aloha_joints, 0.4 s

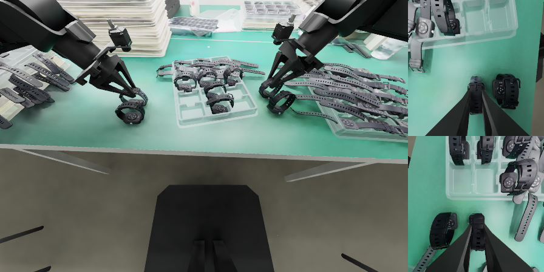R joints -94 49 94 -89 -92 62 64, 521 -178 47, -9 41 -91, 98 20 -1, 19. L joints 95 -63 -94 103 93 -46 -66, 481 224 48, 2 -42 -91, -100 -6 1, 19. Torso joints 200. Base. Camera 217 24 263, 49 0 -87, 0 -100 0
[1.652, -1.098, -1.632, 1.806, 1.621, -0.808, -1.144, 0.19, -1.646, 0.852, 1.642, -1.557, -1.613, 1.074, 1.120, 0.19, 0.200, 0.000, 0.000, 0.000]

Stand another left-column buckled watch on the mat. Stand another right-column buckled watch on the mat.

[1.653, -1.098, -1.623, 1.805, 1.621, -0.808, -1.154, 0.39, -1.663, 0.855, 1.640, -1.557, -1.613, 1.074, 1.124, 0.39, 0.200, 0.000, 0.000, 0.000]
